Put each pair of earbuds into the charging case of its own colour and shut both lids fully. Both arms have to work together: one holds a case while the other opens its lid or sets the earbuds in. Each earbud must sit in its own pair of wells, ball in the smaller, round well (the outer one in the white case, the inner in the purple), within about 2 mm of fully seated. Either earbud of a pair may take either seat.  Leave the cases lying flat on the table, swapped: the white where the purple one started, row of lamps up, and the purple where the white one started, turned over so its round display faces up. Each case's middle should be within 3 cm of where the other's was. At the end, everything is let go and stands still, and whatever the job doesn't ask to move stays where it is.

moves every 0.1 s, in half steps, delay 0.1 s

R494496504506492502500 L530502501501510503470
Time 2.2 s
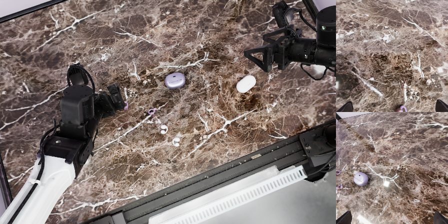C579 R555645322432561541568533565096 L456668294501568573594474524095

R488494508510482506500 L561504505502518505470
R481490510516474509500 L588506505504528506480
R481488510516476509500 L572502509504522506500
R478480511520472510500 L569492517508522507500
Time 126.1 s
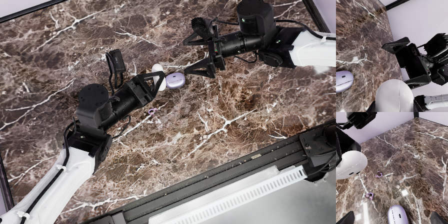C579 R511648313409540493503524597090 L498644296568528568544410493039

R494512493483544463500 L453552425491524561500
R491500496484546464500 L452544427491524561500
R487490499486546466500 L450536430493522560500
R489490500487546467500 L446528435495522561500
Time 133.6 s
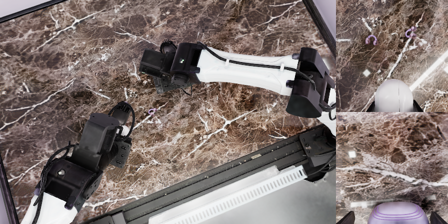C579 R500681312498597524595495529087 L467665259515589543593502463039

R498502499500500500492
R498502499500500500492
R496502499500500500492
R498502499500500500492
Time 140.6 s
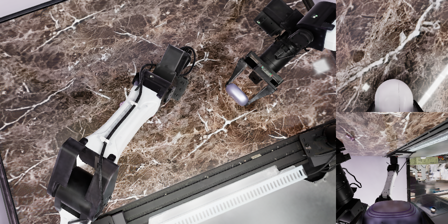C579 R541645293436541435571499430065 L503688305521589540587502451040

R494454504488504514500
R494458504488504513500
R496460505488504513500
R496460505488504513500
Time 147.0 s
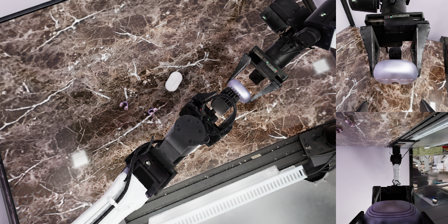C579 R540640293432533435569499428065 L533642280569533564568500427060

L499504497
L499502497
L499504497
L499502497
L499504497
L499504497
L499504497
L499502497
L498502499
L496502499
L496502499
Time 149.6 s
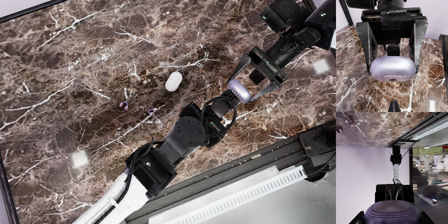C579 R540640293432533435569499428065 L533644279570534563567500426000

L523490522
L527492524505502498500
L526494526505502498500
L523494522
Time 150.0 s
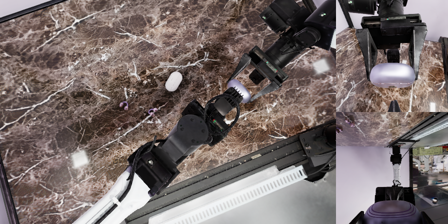C579 R540640293432533435569499428065 L535642280570533563567500426000

L520492519505502498500
L517490517
L516490515
L516490515
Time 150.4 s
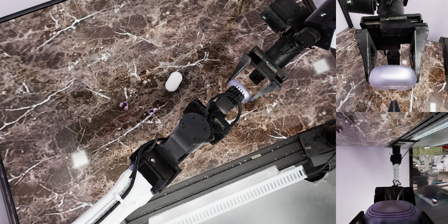C579 R540640293432533435569499428065 L535643281570533563567500426000

L515492517
L512494513
L507496509
hold
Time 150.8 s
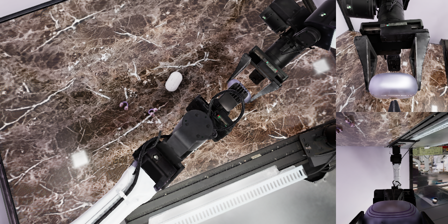C579 R540640293432533435569499428065 L537642283570531564567501426000

hold
hold
hold
hold
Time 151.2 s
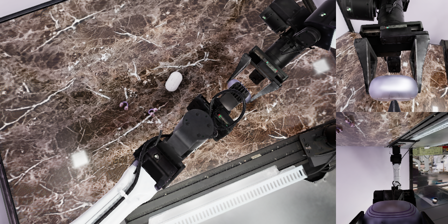C579 R540640293432533435569499428065 L538641283571530564567502426000

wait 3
L503502503
L509502506
L513502510
L513502510
L508502507
R497496497 L505504504
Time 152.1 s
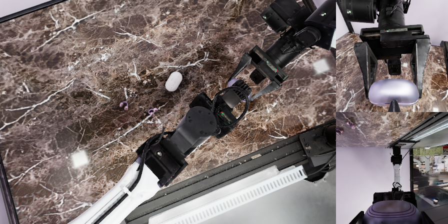C579 R541640294432533435568498427065 L539641285571529564567502426000

R497496497 L500512500
R497496497 L501514498
R498496499 L501514498
R498496499 L501514498
R498496499 L501514498
R498496499 L498514499
R498496499 L498512499
R498496499 L501504498
R498496499 L499498497
R498496499 L500490500
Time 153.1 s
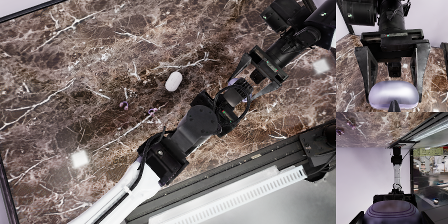C579 R541640294432534435568498427065 L540640285571529564567502426000

R498496499 L502484501
R498496499 L507480505
R498496499 L511480509
R498496499 L515482510
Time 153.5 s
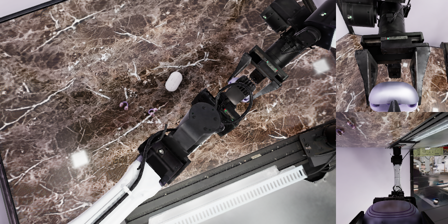C579 R541640294431533435568499427065 L540638286571530564567502426000

L517490511
L495486491
L474476472
R501504503 L460482460
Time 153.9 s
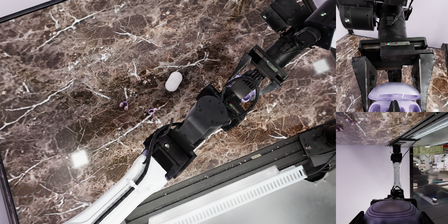C579 R540639294431531435569499427065 L542638288570531564567502426000

R501504503 L452488453
R501504503 L454486458
L464490466
L471488475506500496500
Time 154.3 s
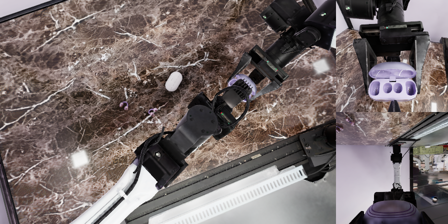C579 R540639294431532435569499427065 L537641283570534563567502425000

L476484480507500494500
L478476480507500492500
L480472481510500491500
L480472481510500491500
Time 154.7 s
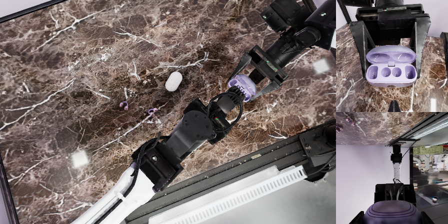C579 R540639294431532435569499427065 L535645281569536562567501425000

L479474483510500491500
L482470486509500493500
L486466488509500493500
L487460488510500491500
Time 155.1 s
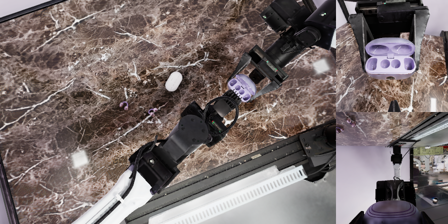C579 R540640294431532435569499427065 L534647280569536563567502425000

L487460490510500491500
L487464490507500492500
L487464490507500492500
L490466492507500494500
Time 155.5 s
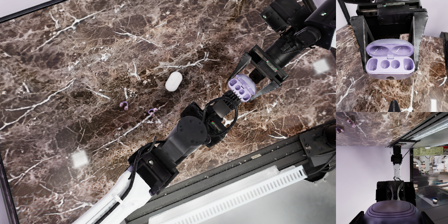C579 R540640294431533435569499427065 L534646279570534563567502425000

L494476493506500496500
L499492497
L498508499
L497514501
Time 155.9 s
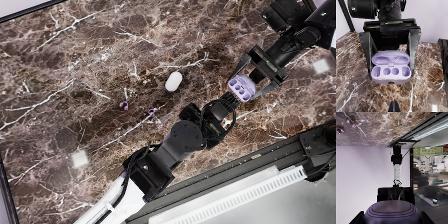C579 R540640294431533435569499427065 L533641278571529564567502425000

L499510502
L502508501
L502508501
L499508502
L499506502
L499506502
L502506501
L500506500
L502506501
L499506502
L499506502
L499506502
L500506500
L502506501
L500504500
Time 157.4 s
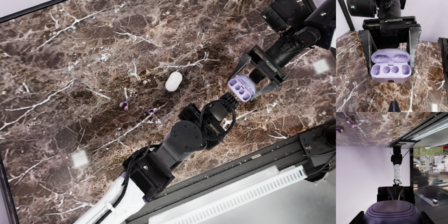C579 R540640294431533435569499427065 L533641278571530564566502425000

L500502500
hold
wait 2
L474510500488498508540
L448522501475496518540
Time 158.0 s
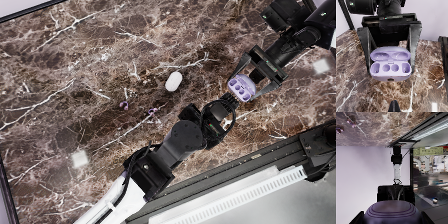C579 R540640294431533435569499427065 L533642278570531564566502425004

L423532499465492527536
L409520500462492530506
L410504494463494528500
L412502488463496528500
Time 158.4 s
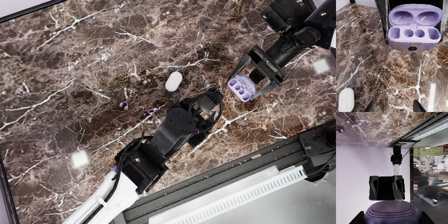C579 R540640294431533435569499427065 L521651279561552560570500429044

L412512484462496530500
L409522479459498531500
L408526478457498532500
L408530478457498532500
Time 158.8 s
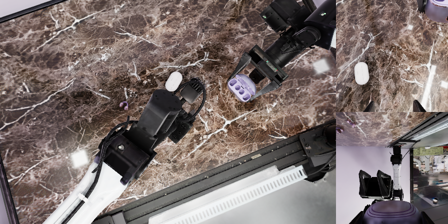C579 R540640294431533435569499427065 L508653278549570552574499432044

L409538479453496535500
L408550476451496536500
L407552473449496536500
L403548474451496536500
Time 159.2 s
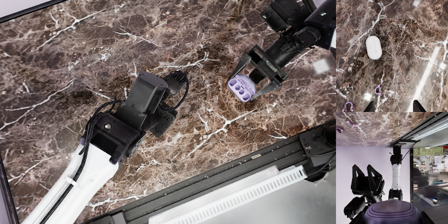C579 R540640294431533435569499427065 L494656278535585539576498436044

L401542473451496536500
L403538474453496537500
L401538473452496539500
L399536472452496539500
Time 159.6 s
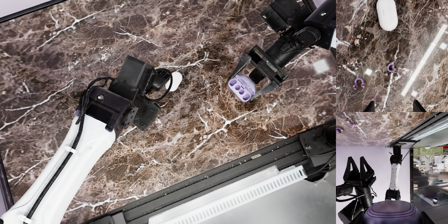C579 R540640294431533435569499427065 L481662277519596521579497439044

L397536472450494538500
L396532469450494538500
L422520469462496530500
L429514467465498529500
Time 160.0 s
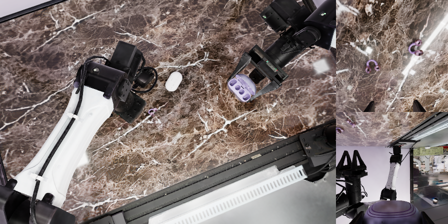C579 R540640294431533435569499427065 L468667277503600502582498443044

L435510468466498525500
L437508475469498524500
L445508476473496519500
L461508480479498515500
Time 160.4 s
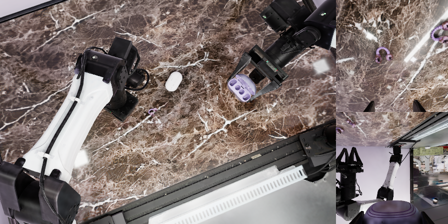C579 R540640294431533435569499427065 L461670276493599490583500444044

L480506485483500510500
L490506494486500507500
L492510493486500507500
L491510490488500508500
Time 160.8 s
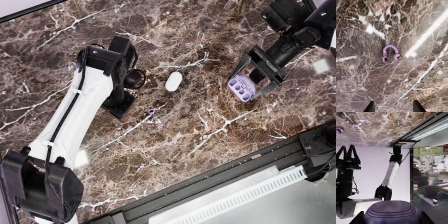C579 R540640294431533435569499427065 L459672277490599486583501444044

L491508490489500506500
L493506491489500506500
L494504493491500505500
L493500491491500505500
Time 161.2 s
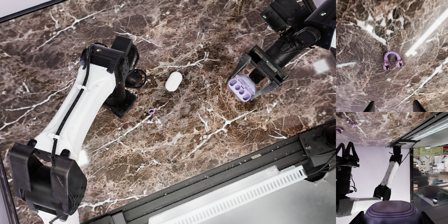C579 R540640294431533435569499427065 L459675278489598485583501444044

L491496485491500505500
L493492486491500505500
L493492486491500505500
L493492486491500505500
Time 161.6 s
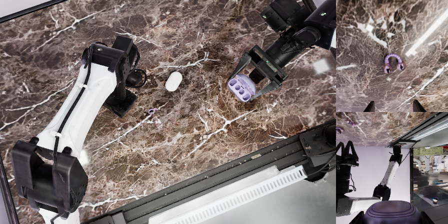C579 R540640294431533435569499427065 L459675278488598484583501444044

L492494484490498504500
L492494484492498503500
L495496485492500503500
L496496490
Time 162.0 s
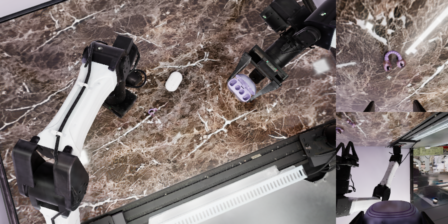C579 R540640294431533435569499427065 L458674277487598482583501444044

L498498495
hold
hold
hold
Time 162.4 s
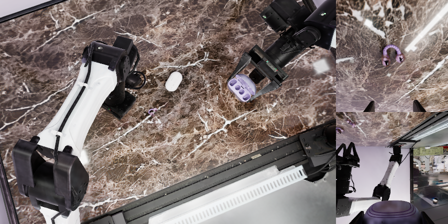C579 R540640294431533435569499427065 L458674276486597480583500444044

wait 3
L510514517503496499500
L520526530503492499500
L518526529503492499500
L518530525500492500500
L520524519501492498500
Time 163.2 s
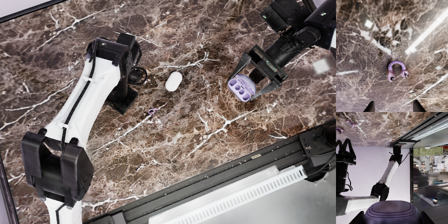C579 R540640294431533435569499427065 L459677280486597480584501446044

L523520522501494498500
L520514510
L516516502
L515514495
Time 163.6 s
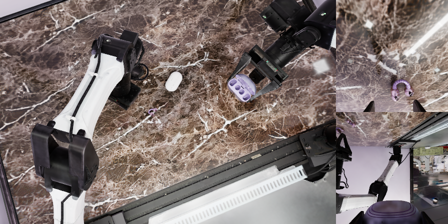C579 R540640294431533435569499427065 L460681284486597481586502448044

L514514497
L513518499
L514522502
L514522503
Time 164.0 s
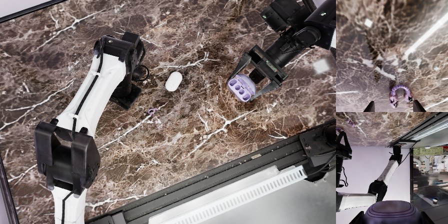C579 R540640294431533435569499427065 L461683283485597479586502449044

L516518504
L514512503
L514508502
L513508499
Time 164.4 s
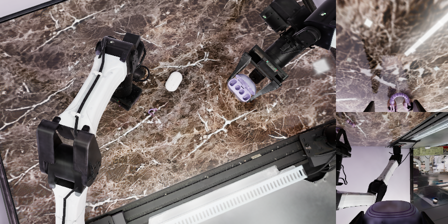C579 R540640294431533435569499427065 L461684284485597479586502449044

L513506499
L513506499
L512506498
L508506497
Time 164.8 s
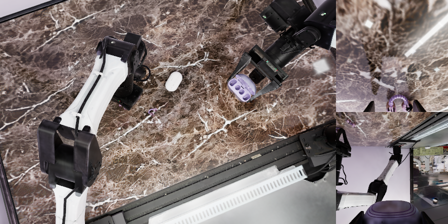C579 R540640294431533435569499427065 L462685284486597480586502448044

L504504495
L500504496
L498504495
L498502495
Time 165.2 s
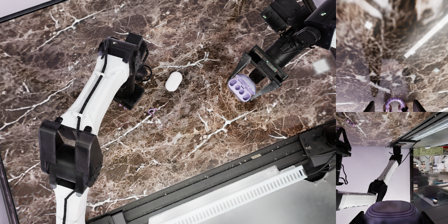C579 R540640294431533435569499427065 L463685284487597481586501448044

L497502497
hold
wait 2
L498500499500498500495
L498500499500498500495
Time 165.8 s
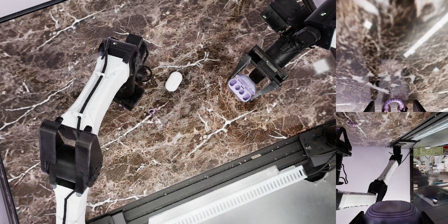C579 R540640294431533435569499427065 L463685284487597480586501448044

L498500499500498500495
L497500501500500500495
L497500501502500501495
L497500501502500501495
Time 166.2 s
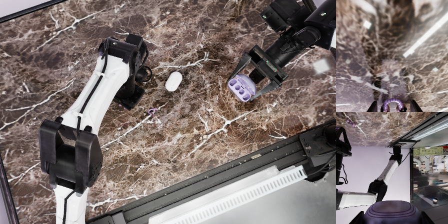C579 R540640294431533435569499427065 L463685284487597480586501449037

L497500501502500501495
L497500501502500501495
L497500501502500501495
L497500501502500501495
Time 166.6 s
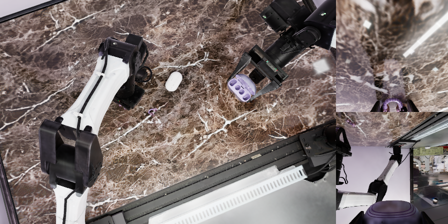C579 R540640294431533435569499427065 L463685283487597479586500449031

L499500502502500501495
L499500502502500501495
L499500502502500501495
L499500504502500501495
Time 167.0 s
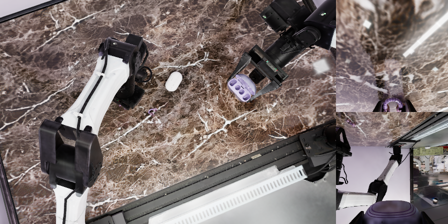C579 R540640294431533435569499427065 L463685283487597479586500449027

L499500504502500501508
hold
hold
hold
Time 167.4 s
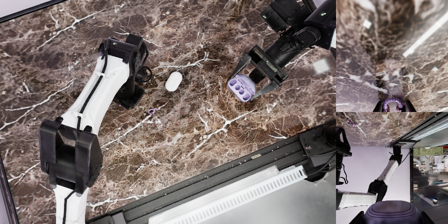C579 R540640294431533435569499427065 L463685283487597479586500449027

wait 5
L503476503513504488500
L506452502524506477500
L523438501534510469500
L544422509542514461500
L561412520550514456500
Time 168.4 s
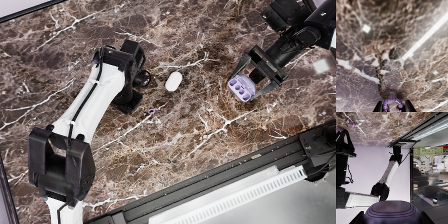C579 R540640294431533435569499427065 L463684280493599485585499448027

L573410521553516454500
L579414517551518454500
L586418515550520456500
L592420513551520454500
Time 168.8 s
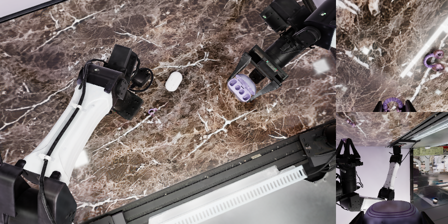C579 R540640294431533435569499427065 L469677279510599505583495444027

L594416514551520454500
L591412515551520454500
L592408518554520453500
L593406516554518453500
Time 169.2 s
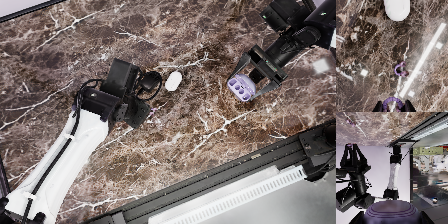C579 R540640294431533435569499427065 L479672278528593522578492438027

L592406513554518453500
L593400516554518451500
L593396516555516449500
L594394514555516449500
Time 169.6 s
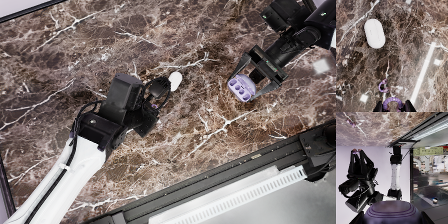C579 R540640294431533435569499427065 L489666278545581537572492431027

L594390512555516449500
L594384512558518448500
L592380511558516448500
L589378510558516448500
